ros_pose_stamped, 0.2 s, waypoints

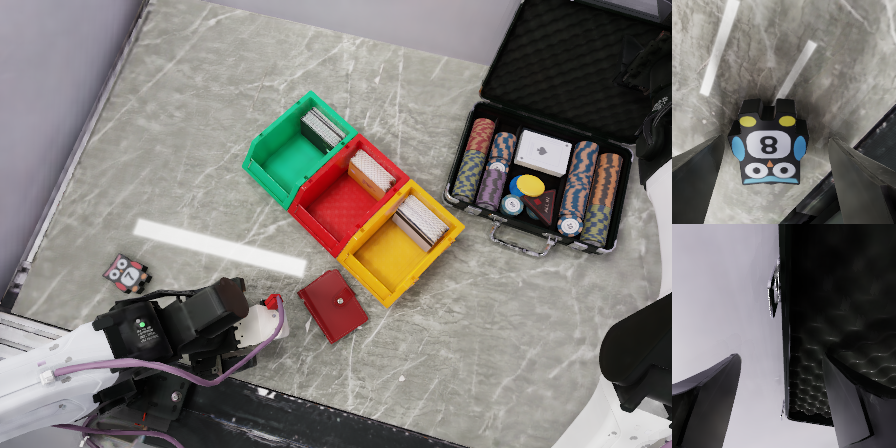R 699 -324 236, 97 -8 -23, -23 2 -97, 70. L 115 183 18, 14 -28 -95, -88 -47 1, 85. Camera 143 -4 766, 26 7 -96, 27 -96 0
right_pose: {position: {x: 0.6988, y: -0.3236, z: 0.2365}, orientation: {x: -0.533, y: 0.576, z: -0.456, w: 0.420}}
right_gripper: {position: 0.0696}
left_pose: {position: {x: 0.1153, y: 0.1825, z: 0.0180}, orientation: {x: 0.847, y: -0.508, z: 0.132, w: 0.085}}
left_gripper: {position: 0.0846}

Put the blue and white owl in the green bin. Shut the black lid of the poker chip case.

right_pose: {position: {x: 0.7067, y: -0.3236, z: 0.2290}, orientation: {x: -0.540, y: 0.576, z: -0.451, w: 0.416}}
right_gripper: {position: 0.0661}
left_pose: {position: {x: 0.1192, y: 0.1802, z: 0.0190}, orientation: {x: 0.847, y: -0.507, z: 0.138, w: 0.084}}
